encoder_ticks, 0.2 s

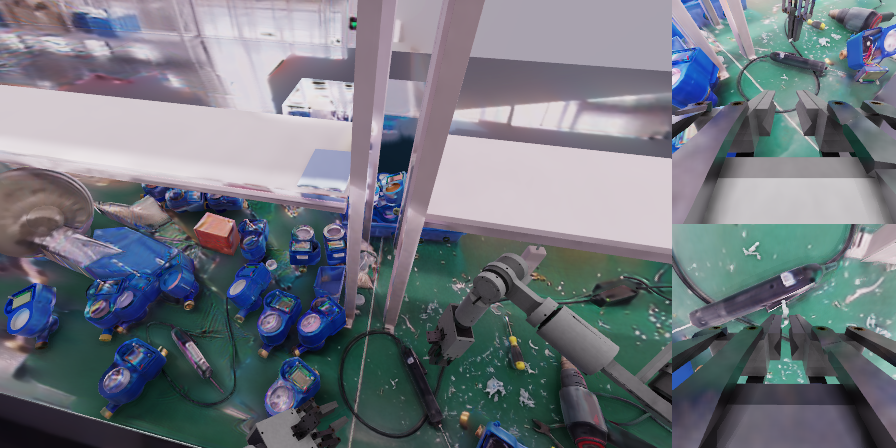R joints 119 -72 -114 -78 36 90 -48, 468 -276 84, 2 8 -100, 100 -9 1, 8. L joints 98 97 -28 -92 38 43 -40, 305 -7 166, 45 -61 -65, -80 -60 0, 24. Torso joints 88. Base. Camera 106 -2 954, 71 -1 -71, 0 -100 1
3405,1223,755,1160,2462,3077,1505,8,3165,3150,1733,1006,2484,2534,1588,24,88,0,0,2048

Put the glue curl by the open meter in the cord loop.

3424,1206,737,1160,2480,3081,1460,6,3136,3149,1743,1021,2468,2538,1579,23,88,0,0,2048
